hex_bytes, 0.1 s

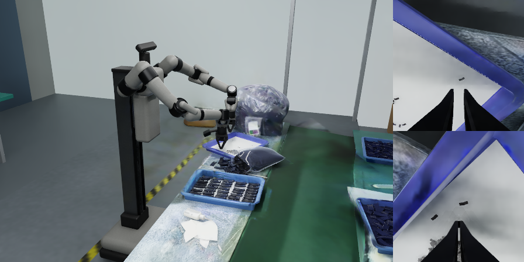R 148 805 1919, -1 100 1, 0 -1 100, 2. L 216 760 2093, 0 100 0, 17 -1 99, 11. Camera 836, 0 34 94, 100 0 0

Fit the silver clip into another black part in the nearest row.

8038037FB800800800FB6800800800800800800DE4
